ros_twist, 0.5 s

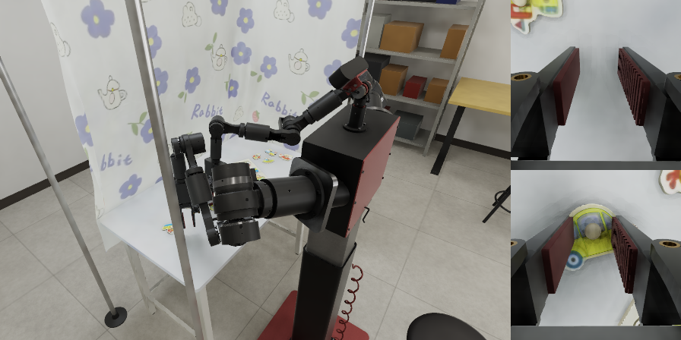R 466 61 21, 1 14 -99, 100 -3 0, 31. L 435 240 62, 1 -1 -100, -64 -77 0, 31. Camera -304 806 931, 49 -67 -56, -81 -59 0

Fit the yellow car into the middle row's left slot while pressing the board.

right_twist: {linear: {x: 0.001, y: 0.000, z: 0.002}, angular: {x: 0.00, y: 0.00, z: 0.00}}
right_gripper: {position: 0.002}
left_twist: {linear: {x: 0.000, y: 0.000, z: 0.000}, angular: {x: 0.00, y: 0.00, z: 0.00}}
left_gripper: {position: 0.032}
